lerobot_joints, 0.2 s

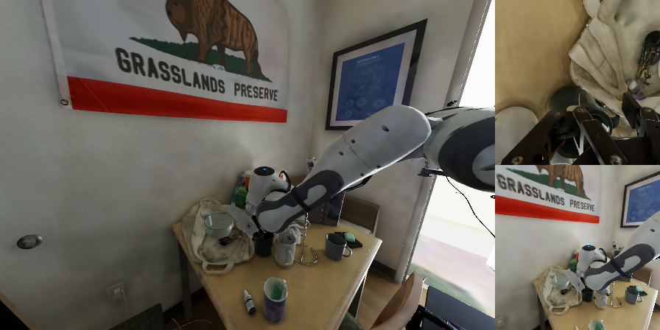R joints 33 39 -18 -98 -2 150 104, 717 191 139, 30 -10 -95, 95 13 29, 44. Camera 259 574 591, 77 -60 -22, -61 -79 2
{"j1.pos": 33.3, "j2.pos": 38.8, "j3.pos": -18.4, "j4.pos": -97.7, "j5.pos": -1.8, "j6.pos": 149.8, "j7.pos": 104.0, "grip.pos": 50}

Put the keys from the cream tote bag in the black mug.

{"j1.pos": 23.5, "j2.pos": 45.7, "j3.pos": -10.8, "j4.pos": -89.3, "j5.pos": 4.4, "j6.pos": 154.9, "j7.pos": 94.6, "grip.pos": 50}
